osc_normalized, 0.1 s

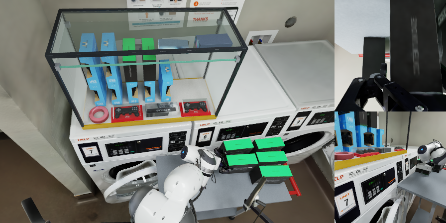R 439 -470 -89, 4 -85 -52, 100 4 0, 74. Camera 4 -12 1028, 58 -8 -81, -5 -100 7

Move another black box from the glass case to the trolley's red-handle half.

[-0.010, 0.013, 0.009, 0.000, 0.000, 0.000, -0.68]
